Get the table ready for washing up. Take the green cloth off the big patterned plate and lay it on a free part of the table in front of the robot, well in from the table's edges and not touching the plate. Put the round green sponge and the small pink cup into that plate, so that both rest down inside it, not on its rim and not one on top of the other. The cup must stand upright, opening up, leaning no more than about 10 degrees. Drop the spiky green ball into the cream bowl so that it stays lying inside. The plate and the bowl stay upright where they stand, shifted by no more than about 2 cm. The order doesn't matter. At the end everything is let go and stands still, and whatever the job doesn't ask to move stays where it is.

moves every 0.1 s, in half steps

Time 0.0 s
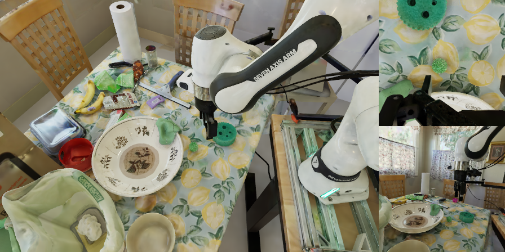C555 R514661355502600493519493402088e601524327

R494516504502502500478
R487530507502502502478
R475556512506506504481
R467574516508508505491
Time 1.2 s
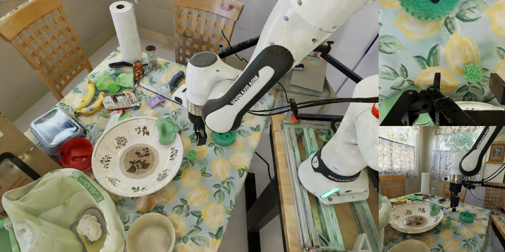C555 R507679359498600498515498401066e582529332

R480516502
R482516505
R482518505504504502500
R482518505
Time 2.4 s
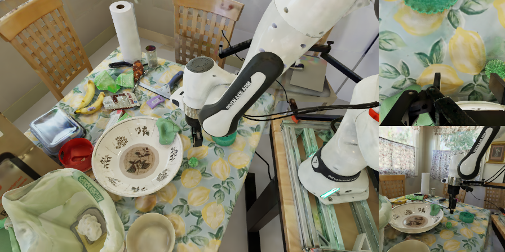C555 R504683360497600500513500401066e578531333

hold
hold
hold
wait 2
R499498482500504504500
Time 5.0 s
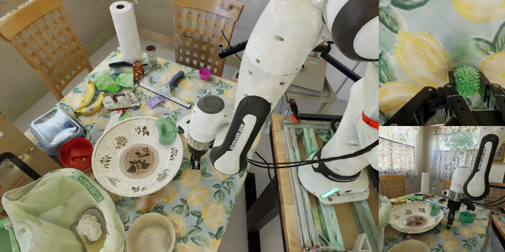C555 R503699343487599501495500400032e564539331

R504484502500498500468
R504470500500498500468
R504434500
R504400498
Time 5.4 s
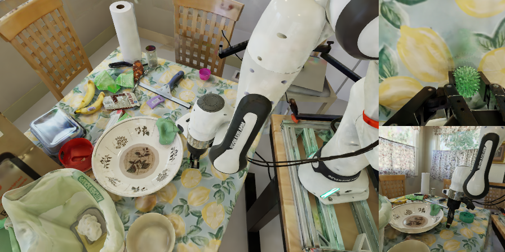C555 R501696344486599501495501400032e566538331

R512380499
R518368495
R523390494
R527414492
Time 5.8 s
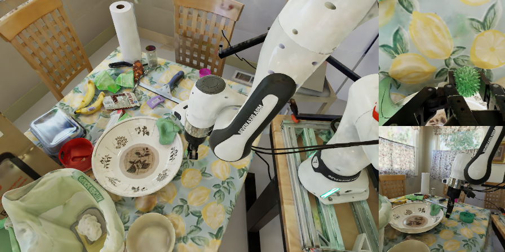C555 R500682344485599501497500400032e578531328

R529448492
R527472494500504494490
R525486494500504494490
R520492496500504494490
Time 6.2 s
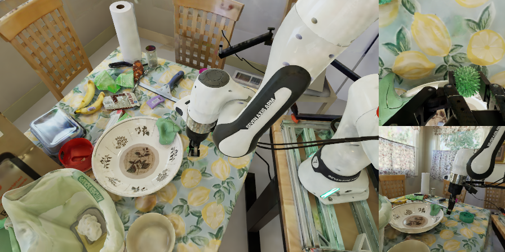C555 R501677344485599501497500400032e584528327

R518492495500504494490
R516492495500504494490
R514490497
R510490497
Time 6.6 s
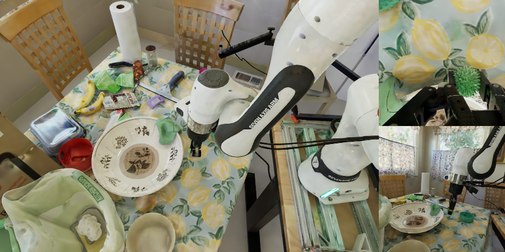C555 R502677343487599501496500400032e585528327

R506492498
R502496500
R500500500
hold
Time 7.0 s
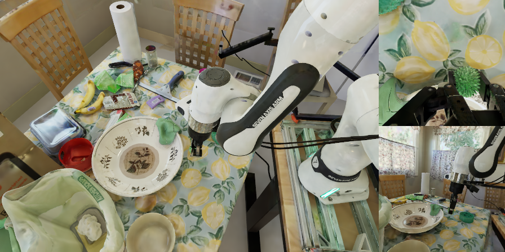C555 R503676343487599501495500400032e587527327

R498504500
R498504500
R498504500
R498504500
R498504500
R498504500
R498504500
R498504500
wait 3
R496500502
R496500502
R496498502
R488498479
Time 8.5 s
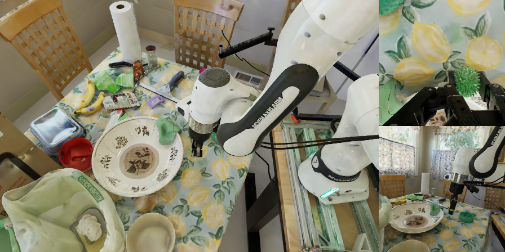C555 R504676343488599501495500400032e586527327

R479496456500500504490
R471496432
R466496415502500504490
R463498409502500506490
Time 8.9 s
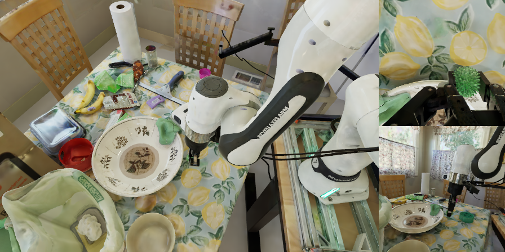C555 R500675333487599501496501400032e586527325

R471500434
R471500434
R469500431502502504490
R464498421502502506490
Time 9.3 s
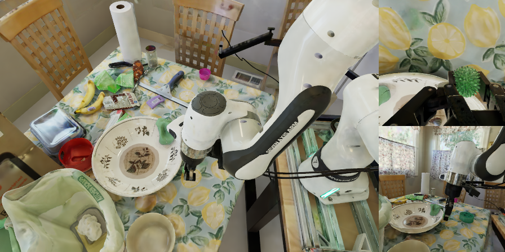C555 R497675322485599502496501400032e584528323

R469498433
R469500431
R467500429500504504490
R464500419502502504490
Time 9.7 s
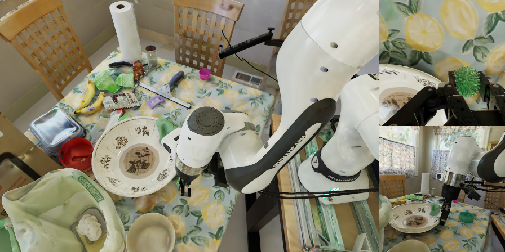C555 R493674311483599502496502400032e582529320

R471500434
R471500430500502504490
R469500427
R466500419502502502490
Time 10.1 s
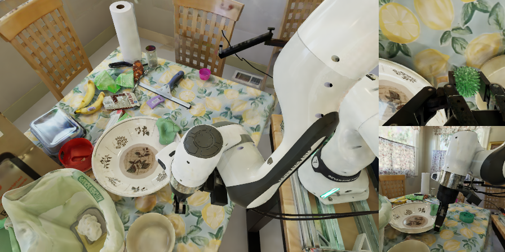C555 R488674300480598502496502400032e580530317

R473500436
R473502434
R471504432502502500490
R466504421
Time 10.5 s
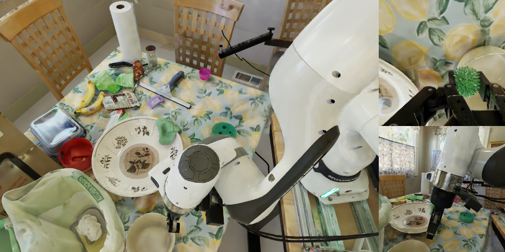C555 R484673289478598502496502400032e577531314

R475504438
R470522442504502498490
R466538449
R467542457504504498490
